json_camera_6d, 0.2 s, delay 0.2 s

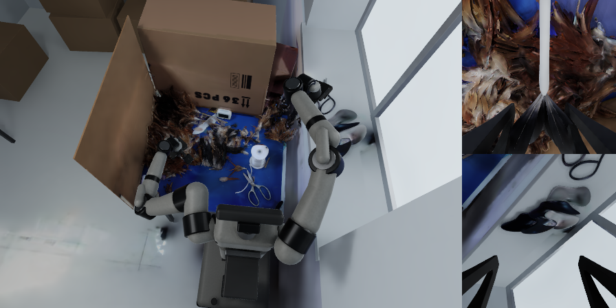R 345 -200 1093, 37 35 86, 68 -74 0, 89. L -297 -8 1454, -19 30 94, -68 65 -35, 55. Camera 1392, 1 -46 -89
{"right": {"position": [0.345, -0.200, 1.093], "rotation": [-0.635, -0.582, 0.508, 0.677, -0.736, 0.003], "gripper": 0.089}, "left": {"position": [-0.297, -0.008, 1.454], "rotation": [0.711, 0.699, -0.074, -0.676, 0.651, -0.346], "gripper": 0.055}}

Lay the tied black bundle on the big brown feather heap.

{"right": {"position": [0.346, -0.200, 1.093], "rotation": [-0.635, -0.582, 0.508, 0.676, -0.737, 0.003], "gripper": 0.089}, "left": {"position": [-0.312, -0.004, 1.456], "rotation": [0.745, 0.664, -0.063, -0.637, 0.680, -0.363], "gripper": 0.050}}
